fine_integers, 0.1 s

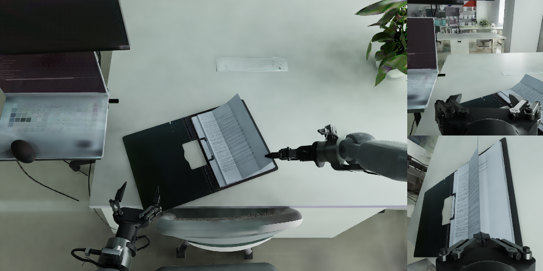R 564 -180 75, 26 71 -65, 24 -70 -67, 1. L 419 210 234, 95 -16 -27, -17 -99 -1, 89. Camera 114 52 1095, 47 -2 -88, -4 -100 0
56412,-18013,7481,-23157,-1599,-4292,55,41910,21020,23380,24209,-2114,18330,8940

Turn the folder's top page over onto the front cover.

55644,-16352,10328,-24199,-2062,-4653,0,41907,21013,23382,24208,-2130,18332,8940
